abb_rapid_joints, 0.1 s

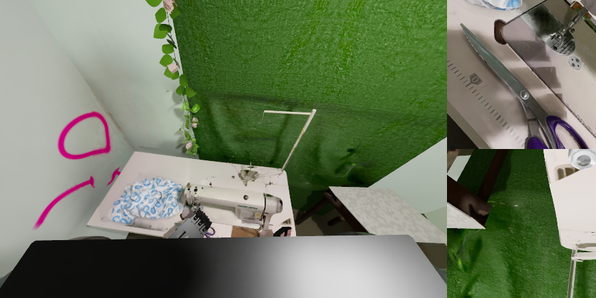R joints 58 -58 -120 -108 16 1 -78, 182 -318 182, 16 2 -99, 98 11 16, 72, tips -27 90 162, -13 165 190, -17 189 166, -16 208 137. L joints 108 102 86 55 -117 -59 -1, 286 138 89, -4 -73 -68, -100 0 5, 78, tips -27 -96 159, -7 -178 185, -14 -202 161, -14 -219 131. Torso joints 73. Base. Camera 109 1 972, 65 -1 -76, -1 -100 0
T_ROB_R: MoveAbsJ [58.3,-58.3,-119.8,-108.0,15.6,1.3,-78.1], vmax, fine, tool0;
T_ROB_R: g_MoveTo 72.3;
T_ROB_R: Set_thumb [-27.2,90.4,162.4];
T_ROB_R: Set_index [-13.0,165.2,189.8];
T_ROB_R: Set_middle [-17.1,189.2,166.1];
T_ROB_R: Set_ring [-15.6,207.5,137.1];
T_ROB_L: MoveAbsJ [107.9,102.2,86.0,55.5,-117.2,-59.4,-1.0], vmax, fine, tool0;
T_ROB_L: g_MoveTo 78.5;
T_ROB_L: Set_thumb [-27.4,-96.2,159.0];
T_ROB_L: Set_index [-7.4,-177.6,185.1];
T_ROB_L: Set_middle [-14.1,-201.5,161.2];
T_ROB_L: Set_ring [-14.1,-218.5,131.0];
Set_torso [72.8];
Set_base [0.0,0.0,0.0];

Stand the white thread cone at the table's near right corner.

T_ROB_R: MoveAbsJ [55.9,-58.9,-119.6,-107.8,14.6,-0.4,-78.7], vmax, fine, tool0;
T_ROB_R: g_MoveTo 71.7;
T_ROB_R: Set_thumb [-27.2,90.4,162.5];
T_ROB_R: Set_index [-13.2,165.0,189.6];
T_ROB_R: Set_middle [-17.5,188.8,165.8];
T_ROB_R: Set_ring [-15.5,207.6,137.1];
T_ROB_L: g_MoveTo 77.8;
T_ROB_L: Set_thumb [-27.7,-96.1,159.0];
T_ROB_L: Set_index [-7.5,-177.4,185.0];
T_ROB_L: Set_middle [-13.4,-202.1,161.6];
T_ROB_L: Set_ring [-14.3,-218.3,130.9];
